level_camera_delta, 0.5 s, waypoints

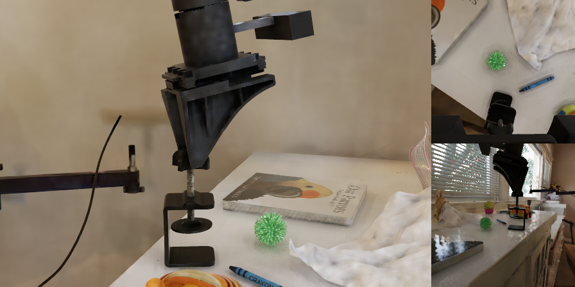R -28 129 560, 19 98 6, 33 0 -94, 36. Camera 253, 0 21 98, 100 0 0

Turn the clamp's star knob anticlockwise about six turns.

R505499502502396496501
